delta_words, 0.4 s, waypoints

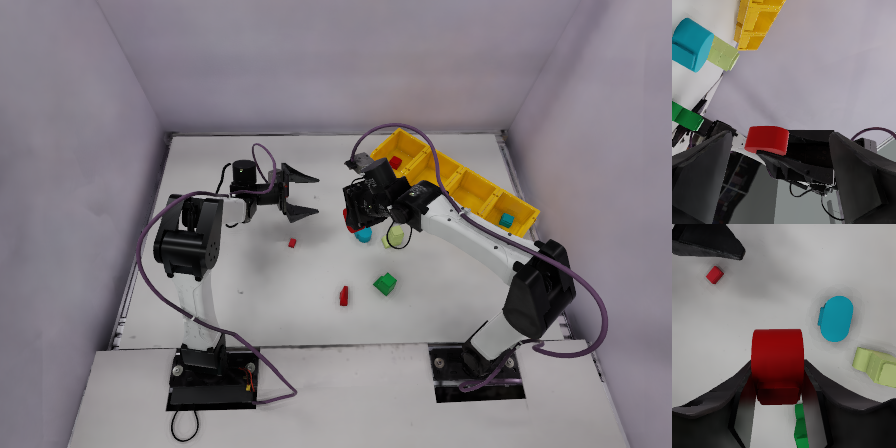R 55 760 475, -45 74 49, 85 19 50, 31. L -50 794 563, 95 19 24, 3 -83 56, 82. Camera 931, 1 86 51, 100 -1 0

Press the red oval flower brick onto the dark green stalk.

R right 53 down 13 near 66 tipnear 14 ccw 10 tipright 19 close 31 L left 2 down 1 near 4 tipaway 0 open 1
